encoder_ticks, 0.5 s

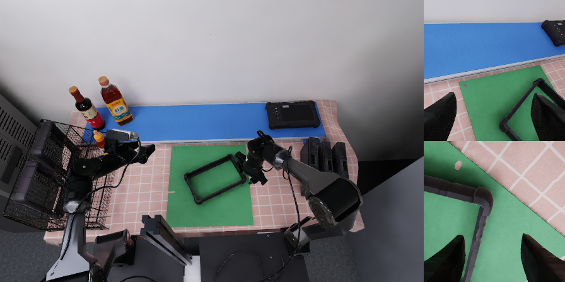R joints 28 86 -52 6 58 78, 217 -149 103, -3 12 -99, -79 -61 -5, 47. L joints 11 56 -44 -56 52 51, 270 197 269, 65 -50 -57, -41 -87 29, 65. Camera -140 -20 965, 51 -1 -86, -5 -100 -2
2370,3026,1458,2115,2713,2940,47,2171,2680,1551,1406,2645,2624,65

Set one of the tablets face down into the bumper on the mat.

2192,2953,1451,2053,2774,2629,48,2171,2680,1551,1406,2645,2624,66
